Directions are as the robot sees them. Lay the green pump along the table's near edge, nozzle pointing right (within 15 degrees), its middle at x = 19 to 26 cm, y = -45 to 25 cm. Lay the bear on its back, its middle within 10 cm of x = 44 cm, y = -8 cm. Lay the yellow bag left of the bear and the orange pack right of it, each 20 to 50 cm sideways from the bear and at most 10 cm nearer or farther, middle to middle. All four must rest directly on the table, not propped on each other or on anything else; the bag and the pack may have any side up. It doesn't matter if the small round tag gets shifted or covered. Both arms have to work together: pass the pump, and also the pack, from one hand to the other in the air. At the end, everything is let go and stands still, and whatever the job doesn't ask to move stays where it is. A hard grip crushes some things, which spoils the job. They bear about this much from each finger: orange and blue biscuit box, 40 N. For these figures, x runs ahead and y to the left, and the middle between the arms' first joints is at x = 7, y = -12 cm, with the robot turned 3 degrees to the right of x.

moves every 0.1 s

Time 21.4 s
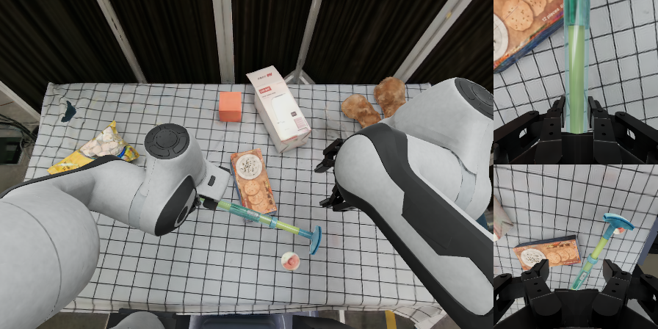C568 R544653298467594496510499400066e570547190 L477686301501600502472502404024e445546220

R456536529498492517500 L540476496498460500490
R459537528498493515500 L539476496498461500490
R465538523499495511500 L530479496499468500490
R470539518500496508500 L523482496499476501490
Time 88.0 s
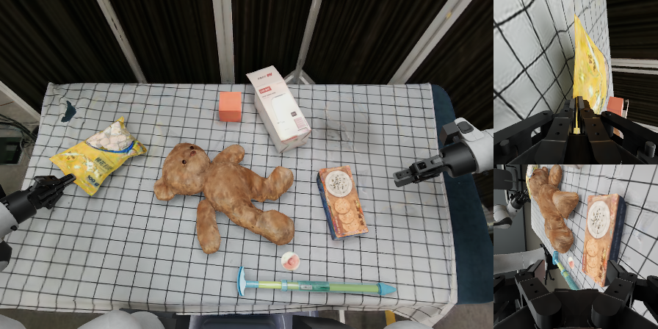C568 R599675309416551479549586513075e645610209 L380699316553546571527411537002e404565251

L491455464
L489464449
L490487448
L493505453
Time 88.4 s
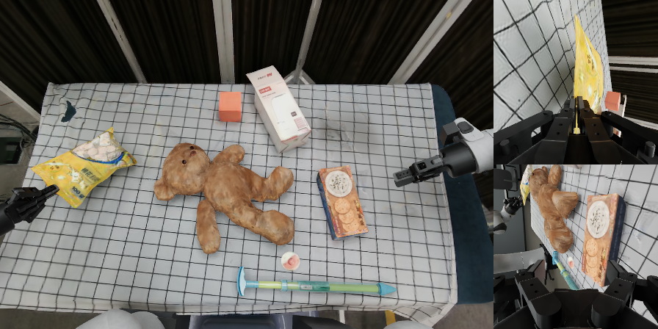C568 R599675309417551479549586513075e645610209 L376691303551548571528412539002e406559243

L497519469502501497498
L500526482502502498498
L501525491502503498498
L499521497501503499498
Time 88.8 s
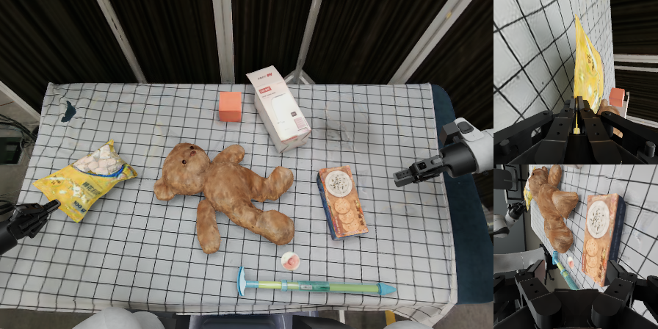C568 R599675309417551479549586513075e645610209 L377697296552547571527412539002e403561243

L496513501
L494509502
L494506503
L494505503
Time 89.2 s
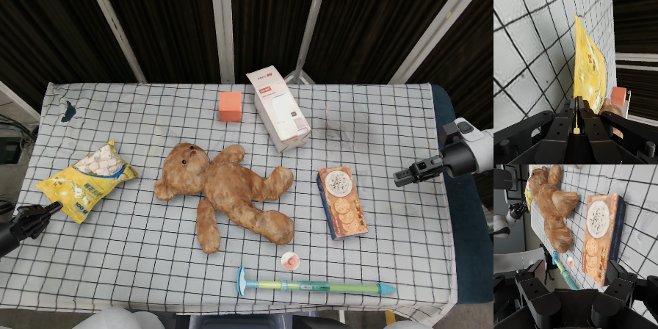C568 R599675309417551479549586513075e645610209 L377698296552547571527412539002e402563244

L494505503
L494505503
L495505503
L496504502
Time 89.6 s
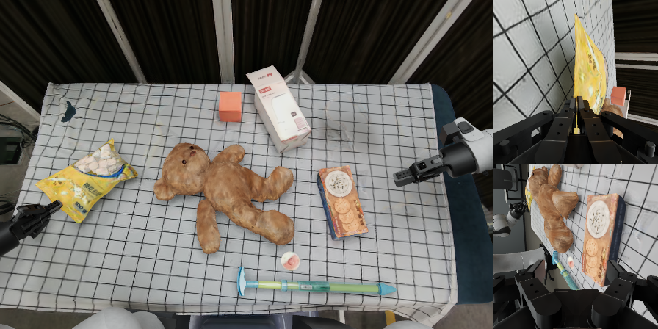C568 R599675309417551479549586513075e645610209 L377699296553547571527412538002e401564245

L497503500
hold
hold
hold
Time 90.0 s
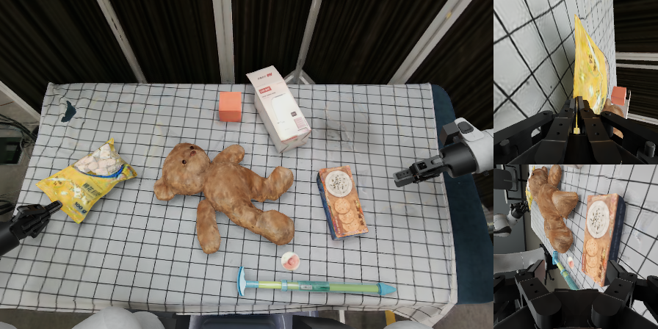C568 R599675309417551479549586513075e645610209 L376700297553546571527411537002e400565246

L500498499
L501498500
L501498500
L501498500
L501498500
L501498500
L501498500
L501498500
L501498500
L501498500
L501498500
L501498500
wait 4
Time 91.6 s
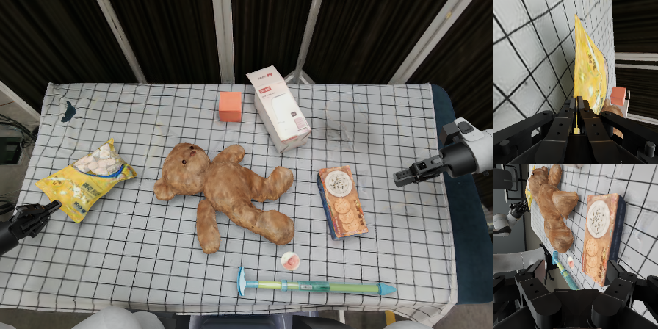C568 R599675309417551479549586513075e645610209 L376699297553546571527411537002e400564246

hold
hold
hold
hold
L500502499500500500540
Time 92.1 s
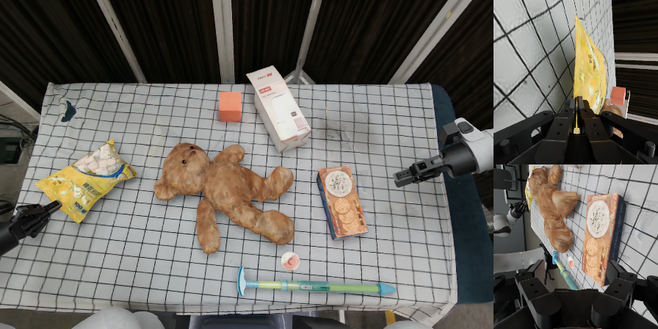C568 R599675309417551479549586513075e645610209 L376699296553546571527411537003e400564245

L499502499500500500540
L499501499500500499540
L499501499500500499540
L499501499500500499531
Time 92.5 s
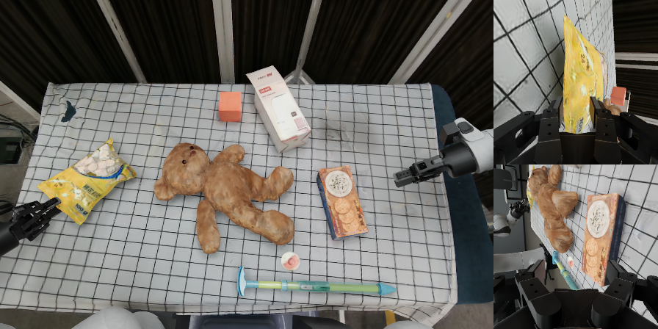C568 R599675309417551479549586513075e645610209 L376699296553546571527411537036e400564245

L498501498500500499522
L493503492500500499513
L489504486500500499505
L482491476
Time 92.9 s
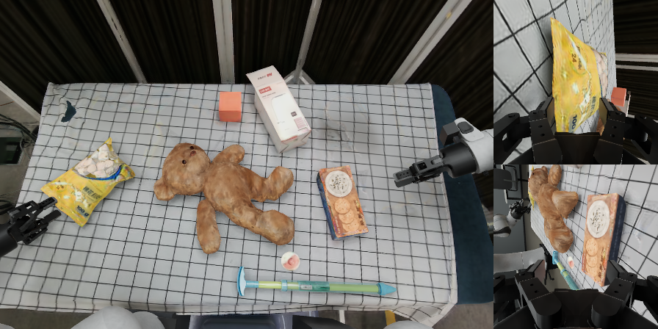C568 R599675309417551479549586513075e645610209 L375699294552547571527412538054e400564244

L477478470
L477453473
L480430479
L487430488
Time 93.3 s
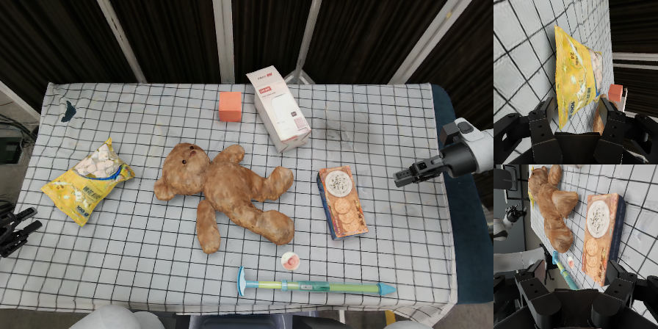C568 R599675309417551479549586513075e645610209 L368690286553547571527412538054e402560238

L493439493
L501461496
L506480497
L508493497
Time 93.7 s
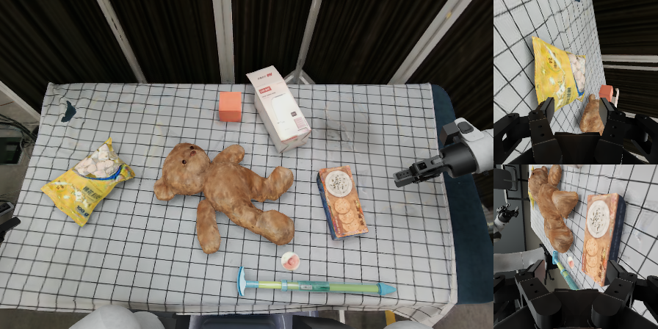C568 R599675309417551479549586513075e645610209 L366677286552547572528412537054e408554231

L507498497
L506499497
L504498498
L503498498
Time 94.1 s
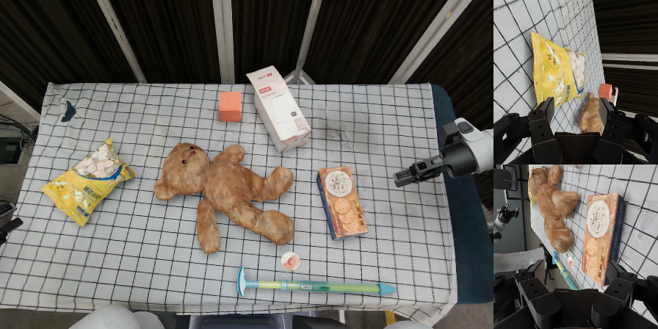C568 R599675309417551479549586513075e645610209 L367677285553546571527411538054e409554230

L501498499
hold
hold
hold
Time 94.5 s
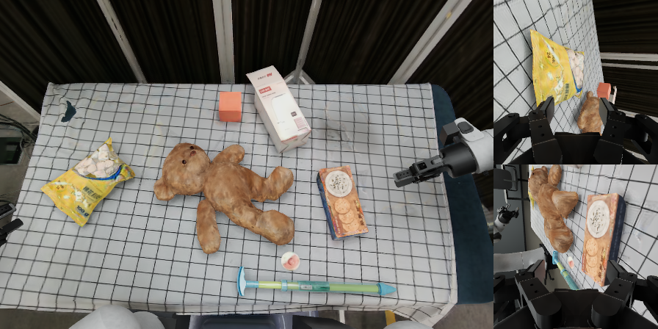C568 R599675309417551479549586513075e645610209 L367677285553545571526411537054e409554230

hold
hold
hold
hold
hold
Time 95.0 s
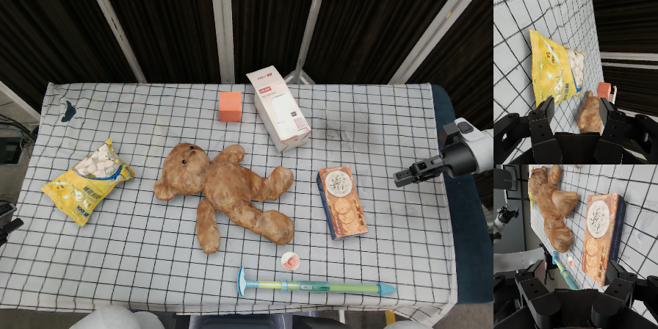C568 R599675309417551479549586513075e645610209 L368677285554546571526411537054e409554230

hold
hold
hold
hold
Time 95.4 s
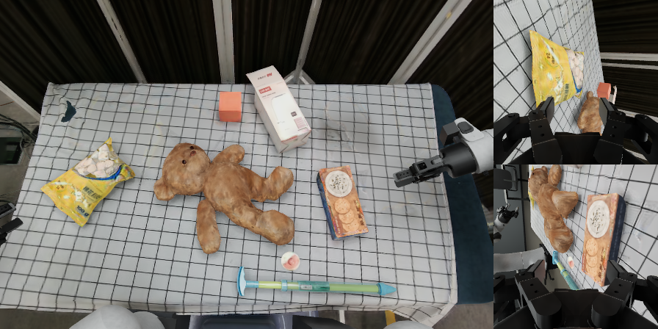C568 R599675309417551479549586513075e645610209 L367677285553546571526411537054e409554230

hold
hold
hold
hold
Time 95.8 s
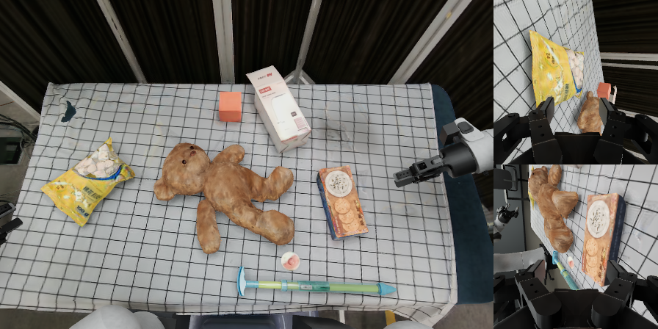C568 R599675309417551479549586513075e645610209 L367677285553546571526411537054e409554230

done
